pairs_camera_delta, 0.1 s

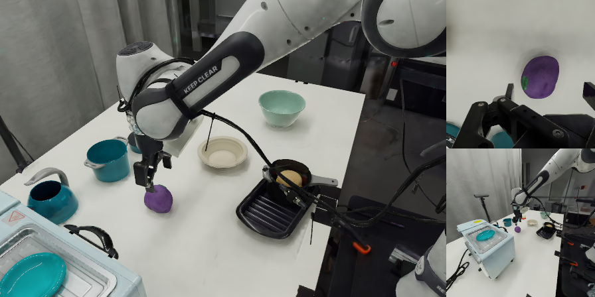R -160 78 824, 2 78 63, -33 60 -73, 87. Camera 682, 0 -78 -62

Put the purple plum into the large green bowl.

position x=-9 y=+8 z=+7 rotation rx=-0.3 ry=-0.6 rz=+0.8
